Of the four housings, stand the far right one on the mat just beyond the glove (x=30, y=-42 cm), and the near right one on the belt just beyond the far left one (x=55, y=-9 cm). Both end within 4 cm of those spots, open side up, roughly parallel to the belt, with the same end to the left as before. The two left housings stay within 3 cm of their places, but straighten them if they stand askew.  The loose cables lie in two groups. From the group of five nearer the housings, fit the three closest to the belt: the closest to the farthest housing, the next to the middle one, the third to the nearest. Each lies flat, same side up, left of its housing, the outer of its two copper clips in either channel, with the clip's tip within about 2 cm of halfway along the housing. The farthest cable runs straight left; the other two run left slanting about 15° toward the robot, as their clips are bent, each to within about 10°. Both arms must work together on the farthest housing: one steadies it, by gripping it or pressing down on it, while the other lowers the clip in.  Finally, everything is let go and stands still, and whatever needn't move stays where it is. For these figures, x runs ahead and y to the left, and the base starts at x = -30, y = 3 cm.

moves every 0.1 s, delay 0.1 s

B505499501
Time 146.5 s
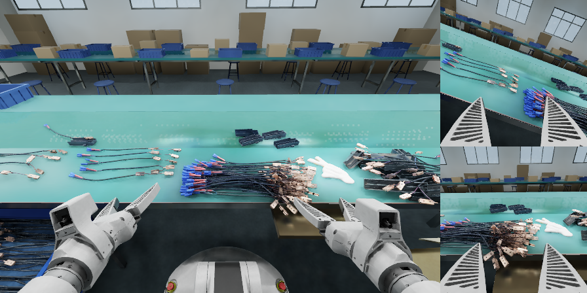C536 R573609332501541591600501499119e552559172 L442602334498536593593467515119e460560171 E500536

B510498503
B515497505
B518496506
B520495506
B521495506
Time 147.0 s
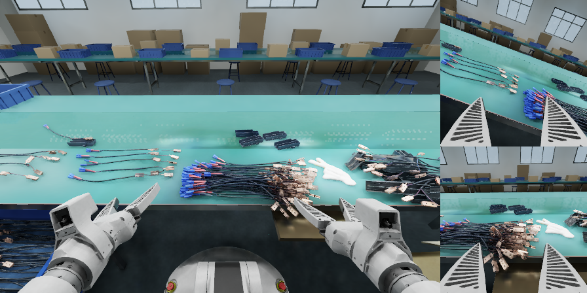C536 R573609333500541591600501500119e554559173 L441602333496536593593467516119e462560170 E500536

B521494506
B521494506
B522494507
B522494507
B522495507
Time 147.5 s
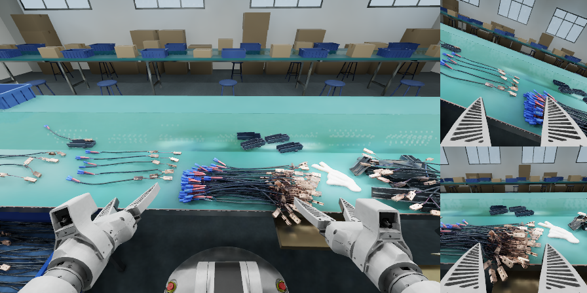C536 R570610334502541591600501497119e547560175 L439602338499536593593467514119e455560175 E500536

B522495506
B521495506
B521494506
B521494507
B521494507
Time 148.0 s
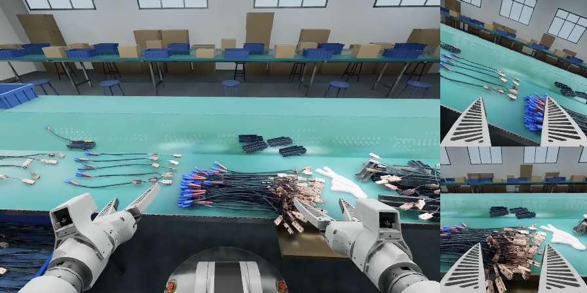C536 R573603333501541591600501498119e552554173 L442596335498536593593467515119e460554172 E500536

B521494507
B521495506
B521495506
B521495506
B521494507
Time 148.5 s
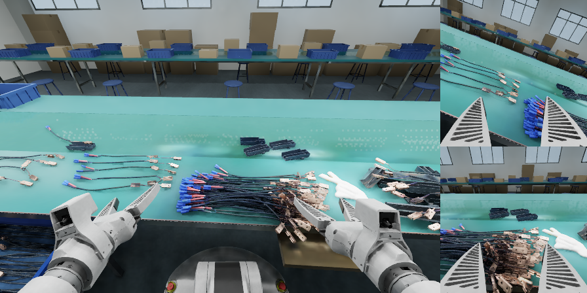C536 R574610336501541591600501499119e554560177 L443602338497536593593467515119e462561175 E500536

B522494507
B522494507
B522494506
B522494506
B521495506
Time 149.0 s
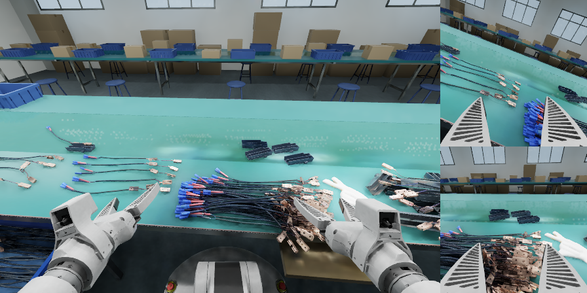C536 R573610333500541591600501500119e554560173 L441602333496536593593467517119e462561171 E500536

B521495507
B521495507
B521494507
B521494506
B521494506
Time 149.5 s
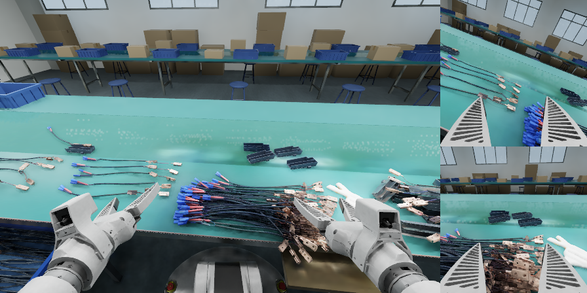C535 R571608335500541591600501499119e551559175 L439601336497536593593467516119e459559173 E500536

B521494506
B521494507
B521494507
B521494507
B521495506
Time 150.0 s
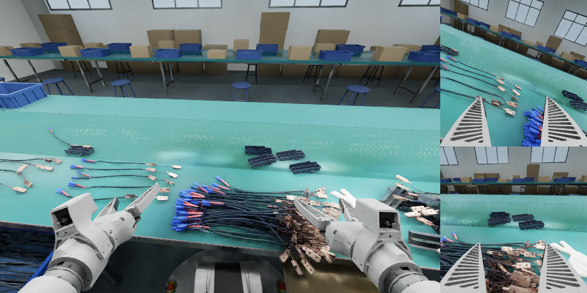C537 R571612331501541591600501498119e549562171 L440604333498536593593467515119e458563170 E500536

B522495506
B522495506
B522494506
B521494507
B521494507
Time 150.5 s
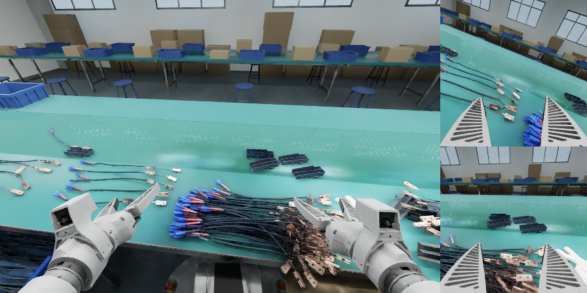C536 R571608335499541591600501500119e553558175 L440601334496536593593467517119e461559172 E500536

B521494507
B521494506
B521494506
B521494507
B521495507
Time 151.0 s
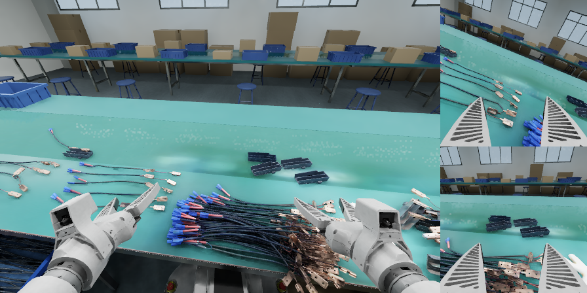C537 R572610332501541591600501498119e551560173 L441602334498536593593467515119e459561171 E500536

B521495507
B521495506
B521494506
B521494506
B522494507
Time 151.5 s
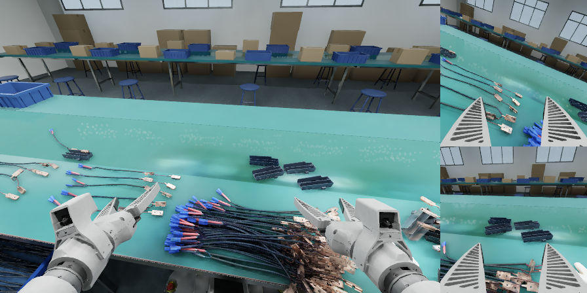C537 R573610334500541591600501499119e553560174 L442603335497536593593467516119e461561172 E500536

B522494507
B522494507
B521494506
B521494506
B521494507
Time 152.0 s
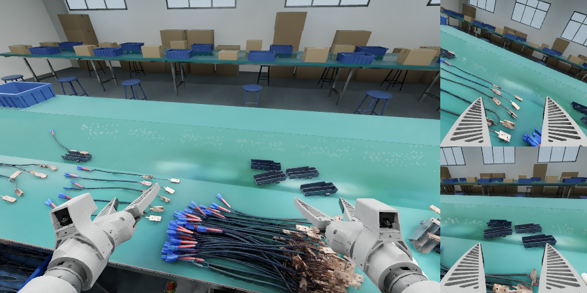C536 R570607339500541591600501499119e551558179 L439600340497536593593467516119e459558177 E500536

B521494506
B521494506
B521495507
B521495507
B521495507
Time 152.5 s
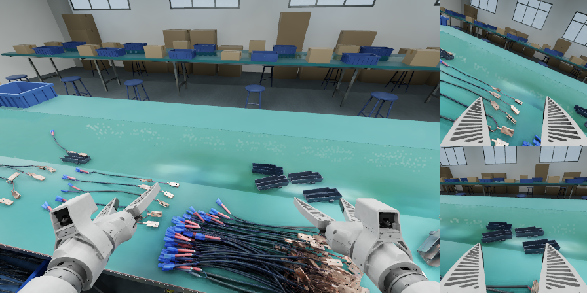C536 R570609336501541591600501499119e549559177 L439601338498536593593467515119e457560176 E500536

B516495505
B512496502
B507497501
hold
hold
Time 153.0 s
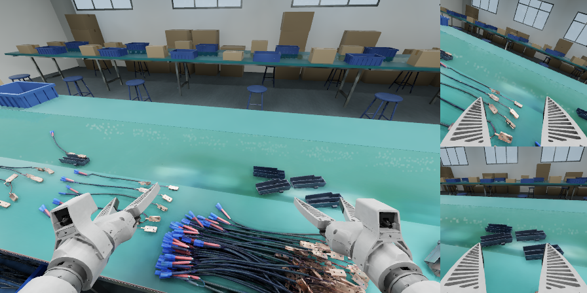C536 R566608329502541591600501498119e544559170 L435601332498536593593467514119e452559169 E500536

hold
hold
R499500507499497499460 L498500502502501501460
R498500513498494498460 L497500505504502502460
R496498527497489497460 L493500511508506506460e467508502
R495497538496485495485 L490499516512508509460e454513505
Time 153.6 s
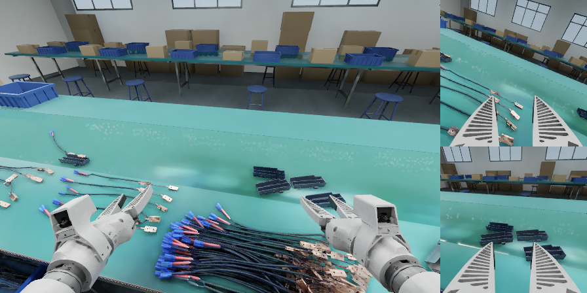C536 R566609331497544590600499504071e550566175 L434601333500532595594469511072e450561169 E500536

R494495547496481493492 L489500522515512511460
R493493550495479492500 L488500524516514512476
R496495551494479490500 L485500526516514513493
R499495551493478489500 L485500526515514514500
R503496548492478487500e586486597 L484500526514515515500
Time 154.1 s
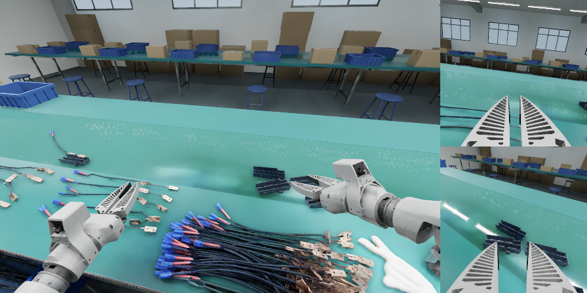C536 R562611352473556578592491538058e580592212 L427603342516510598598489485021e430571178 E500536

R507496545492479486500 L484501525512516516500
R507499538492479485500 L484502525510516517500
R509497535492481485500 L484503525509516518500
R510495530493483485500 L484504524508517518500
R512492528495486486500 L483504523506517519500
